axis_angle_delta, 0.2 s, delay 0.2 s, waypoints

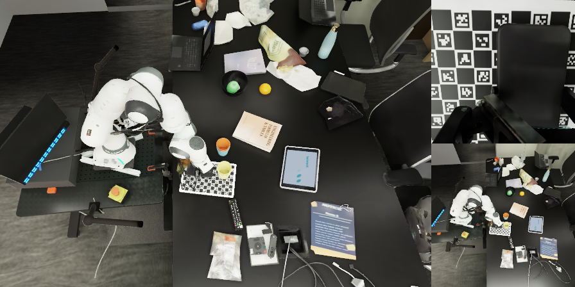R 406 -89 21, -1 1 -100, 18 98 0, 72. Camera 461 -681 1495, 3 46 -89, 100 -7 0

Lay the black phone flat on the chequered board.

position: -0.1 0.0 -0.7; rotation: 0.41 -0.91 -0.03 0.5; gripper: 3.1
